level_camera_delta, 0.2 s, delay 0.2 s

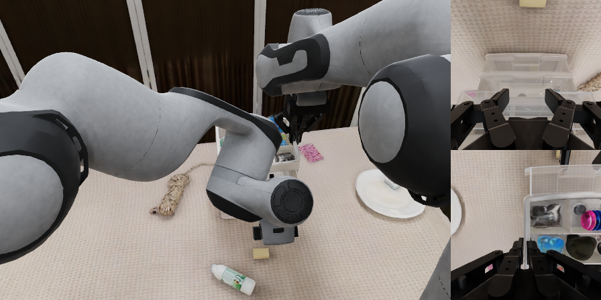R 170 567 674, 1 100 -1, -100 1 -7, 5. L 75 652 533, -5 77 64, -100 0 -8, 54. Camera 799, -2 67 74, 100 3 0

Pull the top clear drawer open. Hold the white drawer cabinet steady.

R500500500500500500495 L505501439500500500511
